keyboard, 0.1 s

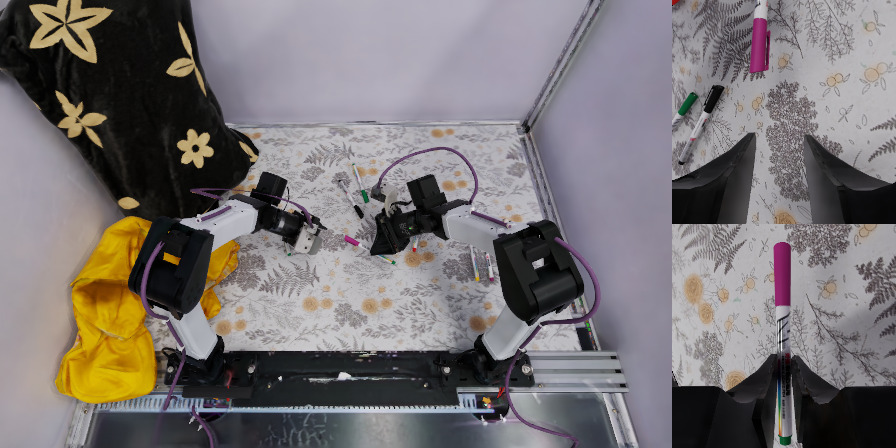R 81 894 448, -77 63 9, 47 47 75, 9. L -53 889 482, 82 57 -5, -40 50 -77, 33. Camera 972, -1 87 50, 100 2 0

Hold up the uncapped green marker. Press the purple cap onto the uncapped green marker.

R> d28 w2 i2 e5 l2 x9
